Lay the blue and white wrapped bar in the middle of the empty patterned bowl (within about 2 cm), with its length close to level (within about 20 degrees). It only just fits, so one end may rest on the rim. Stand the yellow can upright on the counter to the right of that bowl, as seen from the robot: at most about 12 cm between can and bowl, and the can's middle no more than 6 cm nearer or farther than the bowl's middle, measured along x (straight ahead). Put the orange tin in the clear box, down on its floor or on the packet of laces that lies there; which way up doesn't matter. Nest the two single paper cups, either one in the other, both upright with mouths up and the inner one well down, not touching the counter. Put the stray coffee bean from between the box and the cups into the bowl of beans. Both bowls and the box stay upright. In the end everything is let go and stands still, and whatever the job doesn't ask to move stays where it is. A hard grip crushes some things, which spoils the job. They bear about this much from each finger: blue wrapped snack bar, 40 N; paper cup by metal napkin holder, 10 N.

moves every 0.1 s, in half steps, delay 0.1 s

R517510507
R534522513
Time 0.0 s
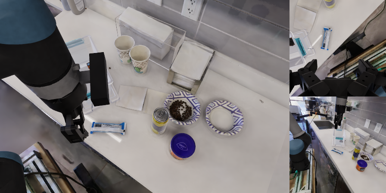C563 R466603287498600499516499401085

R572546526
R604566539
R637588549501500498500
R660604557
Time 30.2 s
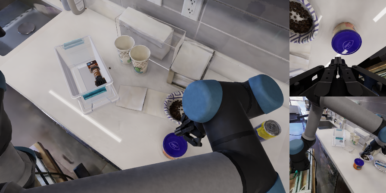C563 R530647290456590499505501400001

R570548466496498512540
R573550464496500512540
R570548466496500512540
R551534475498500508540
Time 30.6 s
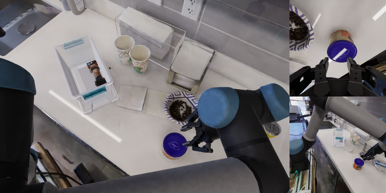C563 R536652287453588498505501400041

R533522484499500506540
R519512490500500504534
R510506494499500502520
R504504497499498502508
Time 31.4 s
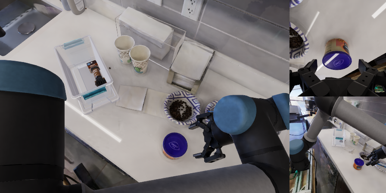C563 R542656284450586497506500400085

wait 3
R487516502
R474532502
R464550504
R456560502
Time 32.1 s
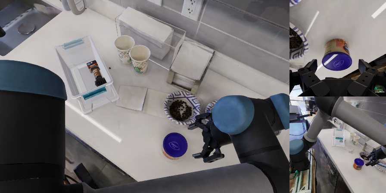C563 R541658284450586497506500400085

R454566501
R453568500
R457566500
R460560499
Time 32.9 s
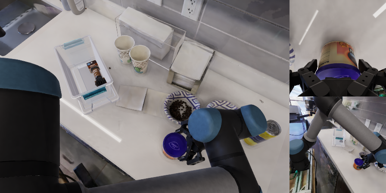C563 R531673284450586497506500400085

R491510500
R496504500
hold
hold
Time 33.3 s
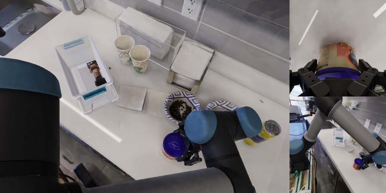C563 R530675284450586497506500400085

hold
hold
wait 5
R500500500500500500460
R500500500500500500460
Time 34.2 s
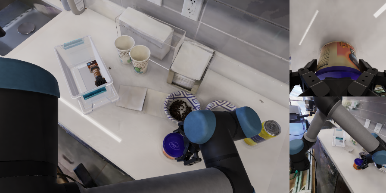C563 R530674284450586497506500400085

R500500500500500500460
hold
R500500500500500500460
R500500500500500500460
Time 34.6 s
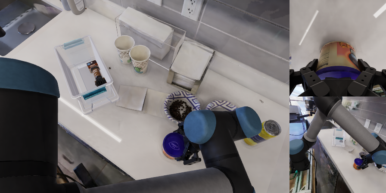C563 R530674284450586497506500400080

R500500500500500500460
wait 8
R500478500
R500454500
R494404503503496495490
R490360511503490490490
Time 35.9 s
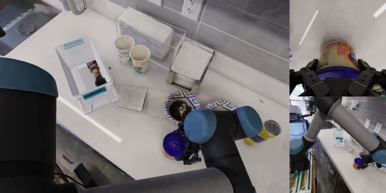C563 R530672284450586497506500400080

R462334534504484484490
R434318558506480480490
R398332587505478478490
R371348608507478479490
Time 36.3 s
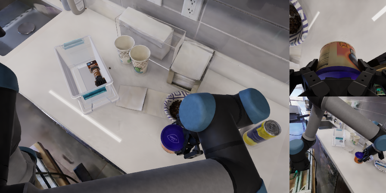C563 R526655288455589496511501401080

R346378625506480480490
R332402635505482482490
R322422641505482482490
R317436646505482482490
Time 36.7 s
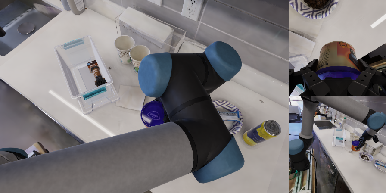C563 R509639302463593494520502402080

R314446648505482482490
R313450650505482482490
R310454651504482484490
R310454651506482485490
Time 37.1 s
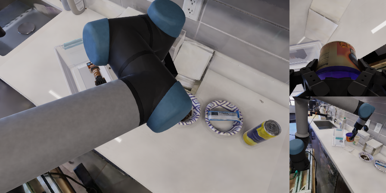C563 R487632320470595493527502404080

R310458651506484485490
R309460653506484485490
R315470649506484485490
R322480646505482482490
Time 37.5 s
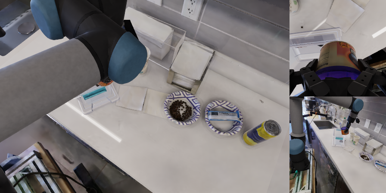C563 R465627338477597493534501406080

R356502619505482482490
R388520593505482482490
R427522561505486487490
R458520537503490490490
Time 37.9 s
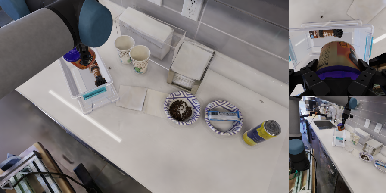C563 R447626353484599494541501409080

R478514520503494495490
R490508511
R495506504
R498504504
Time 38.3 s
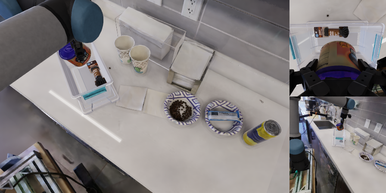C563 R443628356487599495544501410080

R499504502
hold
hold
hold
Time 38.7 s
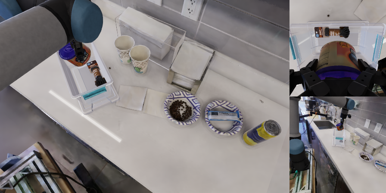C563 R443628357488599495544501410080

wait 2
R500520504
R498540508
R499576511
R499606511
R498628508
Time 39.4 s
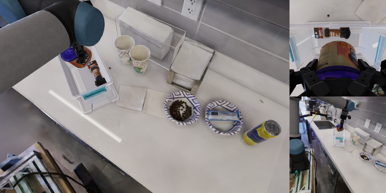C563 R443633357487599494544501410080

R497642505
R499644502
R497640501
R498618499
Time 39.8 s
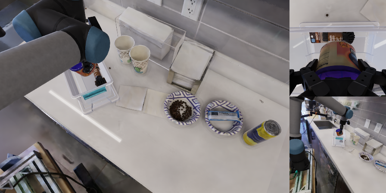C563 R443649358487599494544500410080

R498596499
R498574499
R500560500
R500540500500500500514
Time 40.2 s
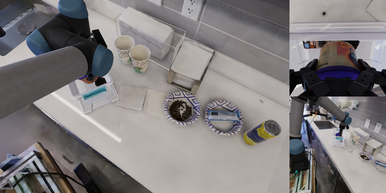C563 R442661358487599494544500410080

R499526502500500500505
R499514502500500500505
R499508502500500500505
R500504500500500500505
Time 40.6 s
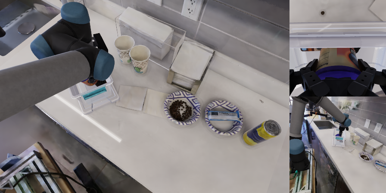C563 R442665358487599494544500410082

hold
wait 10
R504480502
R505460503
R512424507
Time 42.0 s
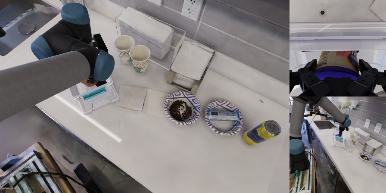C563 R442665358487599494544500410085

R518394509
R521372511501498498500
R523358512501494498500
R530360529502474492484
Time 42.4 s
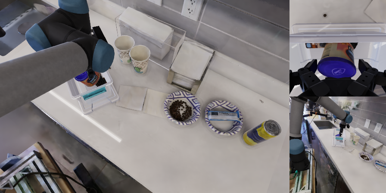C563 R444655359487599494544500410085

R538362545502454488484
R559388585504438484471
R578412622503428481471
R595446654503430481474
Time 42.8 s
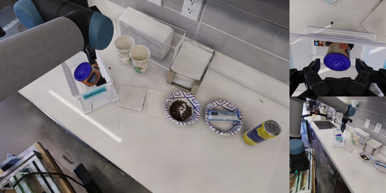C563 R448640364492599493558498418071

R605472675503434481478
R602498671502434483477
R597514664502434483479
R573524624503442486481
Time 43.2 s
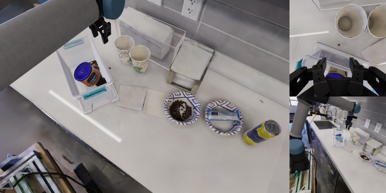C563 R460636383502600493578494438048

R551526588502450488483
R528520553503464490493
R516512531501478494495
R507506517502488496500
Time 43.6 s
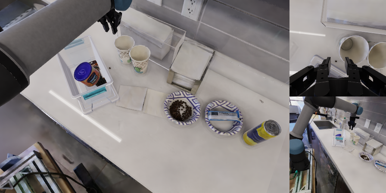C563 R468639395508600495589490456030

R503500508501494498500
R502498505
R500498504
R500498504
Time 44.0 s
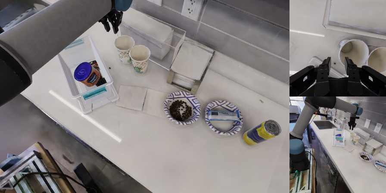C563 R468639396509599495591489459030

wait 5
R506522492
R512544486
R516570483
R516588483
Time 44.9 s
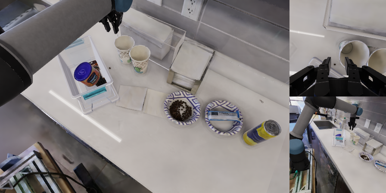C563 R469641396510599496591489460030

R514586487
R512578490
R509556491500500500470
R505536494500500500470
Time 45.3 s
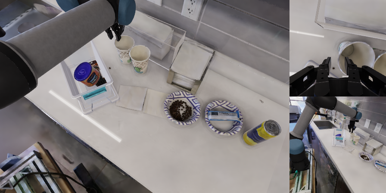C563 R470650395510599496591489460030

R505522494500500500470
R505512496
R505508496498500499483
R503506495
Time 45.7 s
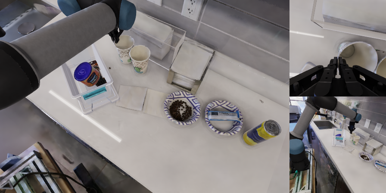C563 R470653395510599496591489460004

R503506495
R500506496
R500506496
R500506496
R500506496
R500506496
R500482496
R500458496
R500402496
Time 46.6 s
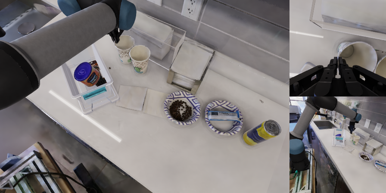C563 R471653395511599496591489460004

R501350498
R514308487
R526280475
R566320442
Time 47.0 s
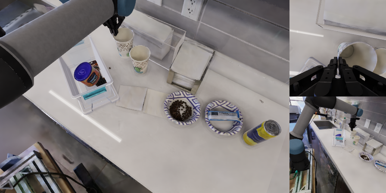C563 R471639395510599495591489460004

R600366412
R607422407
R603466412
R572486436
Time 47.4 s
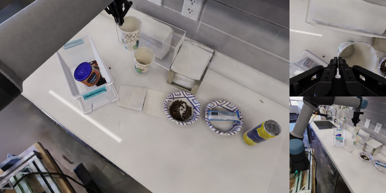C563 R481622387510599495591489460004

R545496458
R525496475
R512494486
R506494492
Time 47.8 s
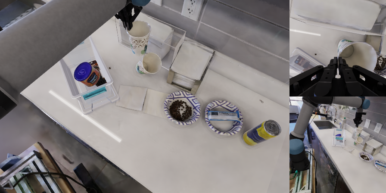C563 R487622381510599495591489460004

R503494495
R502494496
R501496498
hold
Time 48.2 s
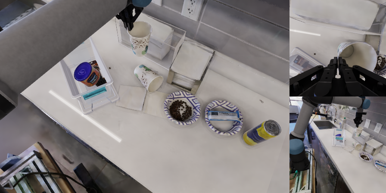C563 R488621380511599495591488460004

hold
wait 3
R508504489502510505496
R517508477503518508496
R537512452508534515496
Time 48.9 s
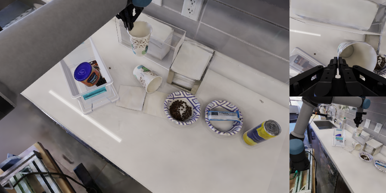C563 R488621380510599496590489459004

R552514430511546522496
R571512404517552527496
R583508385524554533496
R591500374529548535496
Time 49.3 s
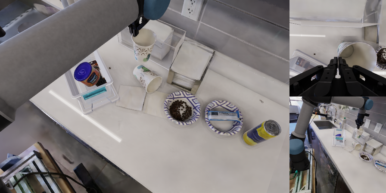C563 R494622372501600499583498444004

R597492368532544537496
R599490367538538540496
R602490366540532539496
R594496377541526537496
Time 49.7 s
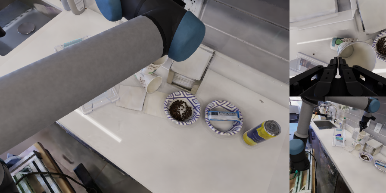C563 R506622357487598513570519431004

R586504387540522535496
R577516400539516534496
R571526408538514531496
R563540418538510531496
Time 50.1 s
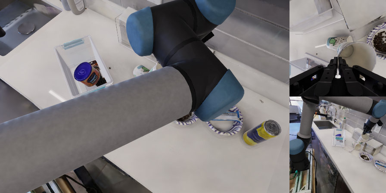C563 R516622343474592531558540429004

R558552424538506531496
R550564436536504530496
R543570444536502530496
R532570456532500526496
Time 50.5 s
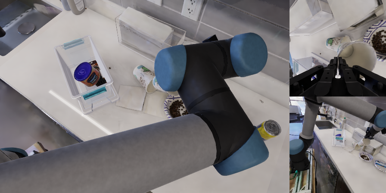C563 R524627334464582545550558436004

R523568469527500521496
R514564482522500518496
R506562492518500516496
R497558501516500513496
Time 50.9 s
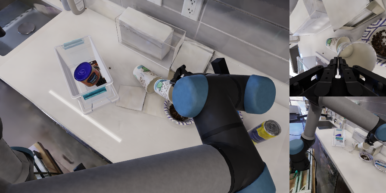C563 R527635330457572555544569443004

R492554507512500511496
R492540507507500508496
R495528506504500505496
R496518503
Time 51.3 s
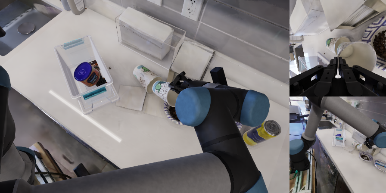C563 R526641330454567558541574447004

R499512502
R499510502
R500508500
R500506500
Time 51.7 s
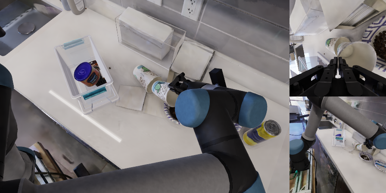C563 R526642330454566559541575448004

R500504500
hold
hold
hold
